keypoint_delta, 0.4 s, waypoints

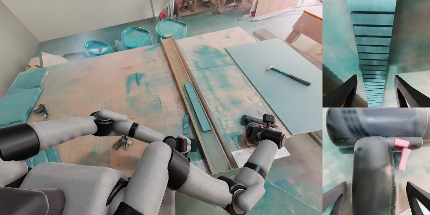R 477 710 246, 18 87 46, 94 0 -35, 78. L 81 728 198, 8 96 28, -99 5 12, 48. Camera 733, -7 84 53, 100 9 0

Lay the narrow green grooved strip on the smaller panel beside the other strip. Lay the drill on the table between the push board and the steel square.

R500515503495499502504499499 L502505500497500501505498499
